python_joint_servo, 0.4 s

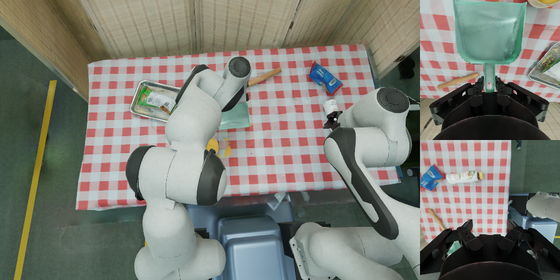R joints 0 -41 -1 -153 0 113 45, 335 -255 305, 1 0 -100, -100 1 -1, 85. L joints 2 25 -22 -115 27 150 93, 629 37 136, 26 -1 -96, -6 100 -3, 26. Camera 102 161 1175, 29 -2 -96, -7 -100 0
right.servo_j([-0.002, -0.712, -0.014, -2.676, -0.004, 1.979, 0.782])
right.gripper.move(0.085)
left.servo_j([0.036, 0.433, -0.378, -2.000, 0.463, 2.623, 1.617])
left.gripper.move(0.026)

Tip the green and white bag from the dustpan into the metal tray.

left.servo_j([-0.038, 0.365, -0.389, -2.089, 0.459, 2.588, 1.483])
left.gripper.move(0.000)
